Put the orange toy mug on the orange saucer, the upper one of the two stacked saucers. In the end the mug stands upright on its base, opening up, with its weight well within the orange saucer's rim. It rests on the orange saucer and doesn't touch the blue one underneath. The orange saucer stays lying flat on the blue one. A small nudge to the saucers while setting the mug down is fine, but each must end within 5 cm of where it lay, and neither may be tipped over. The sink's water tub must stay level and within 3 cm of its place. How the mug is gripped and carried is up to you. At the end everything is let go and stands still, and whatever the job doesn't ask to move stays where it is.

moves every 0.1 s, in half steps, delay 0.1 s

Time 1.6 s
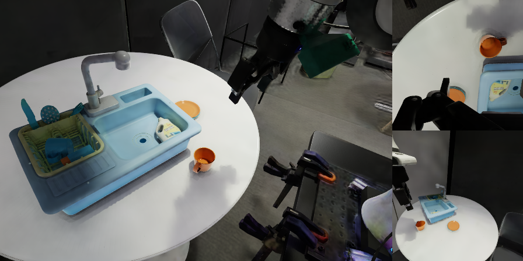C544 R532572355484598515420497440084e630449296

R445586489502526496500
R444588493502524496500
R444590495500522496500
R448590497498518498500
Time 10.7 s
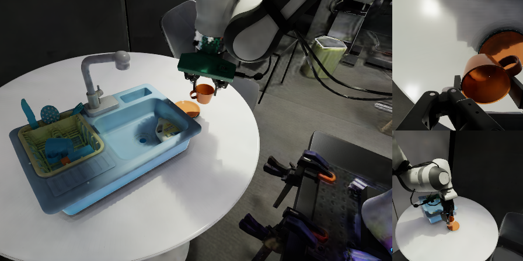C544 R514601407504597523404498527058e587464342

R447534525492516496490
R463524516492512496490
R473524511494508496490
R482522505494506498490
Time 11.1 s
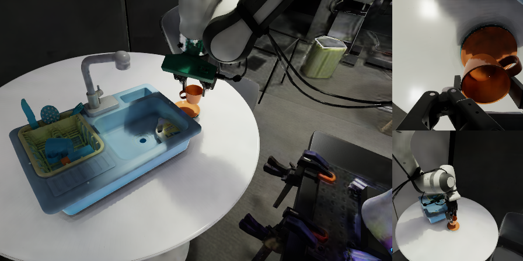C544 R508606411505597522405498532058e582469346

R486522503494504498490
R488520501494504498490
R488518501494504498490
R488518501494504498490
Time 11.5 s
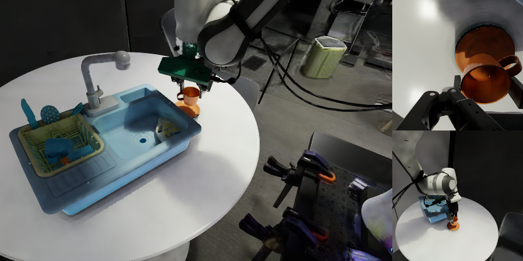C544 R506609412506597522405498532058e579472348

R486518501496504498490
R488514499496502498490
R490510497
R494506496
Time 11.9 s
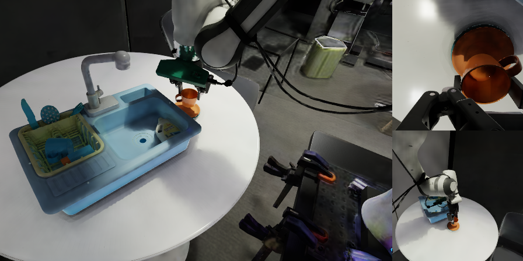C544 R505611413506597522405499532058e578474349

R496502496
R496500496
R496500496
R498500496
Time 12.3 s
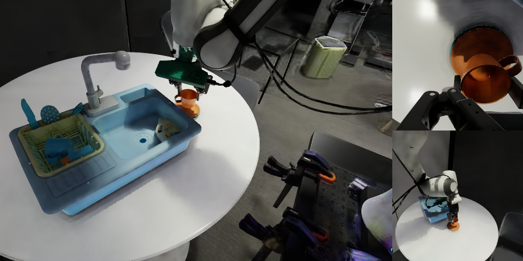C544 R504611413506597522405498532058e578474349

R500500496
hold
hold
hold
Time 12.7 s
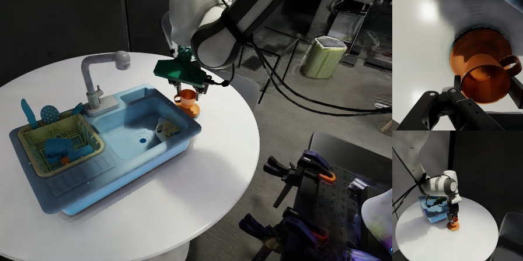C544 R504611412507598520406499534058e577474349

hold
hold
hold
R498512500
